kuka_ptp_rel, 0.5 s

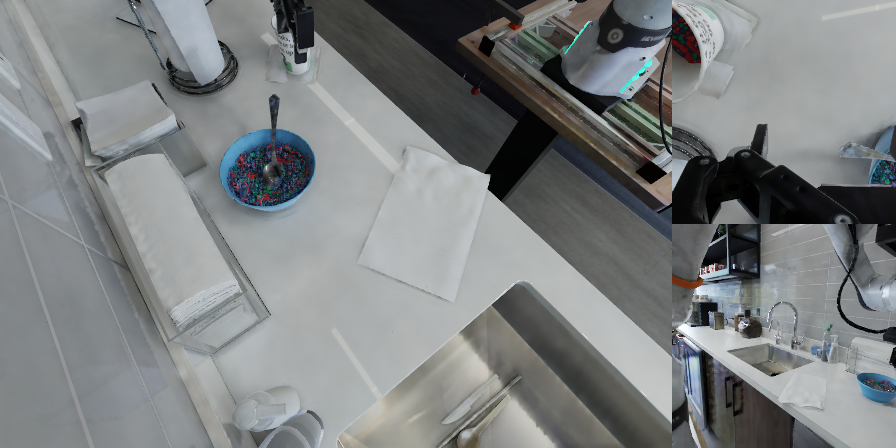R joints -31 26 4 -106 0 137 -19, 592 -304 327, 9 -3 -100, 16 99 -1, 87. Camera 837 218 739, -24 -37 -90, -83 55 0

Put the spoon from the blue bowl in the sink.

PTP_REL {A1 -0.55, A2 4.33, A3 3.39, A4 5.85, A5 -2.31, A6 -2.86, A7 -16.74}
GRIP(87.2)
